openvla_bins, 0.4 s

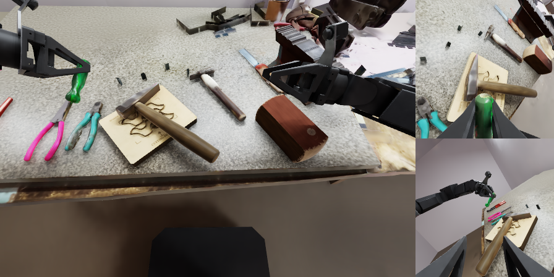R 125 -122 357, -98 -14 -11, -4 -45 89, 45. L -258 -146 379, 67 0 74, 73 15 -66, 18. Base. Camera 431, 2 -50 -86

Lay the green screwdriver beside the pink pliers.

129 129 129 127 128 128 119 44 132 146 100 58 132 14 128 128 128
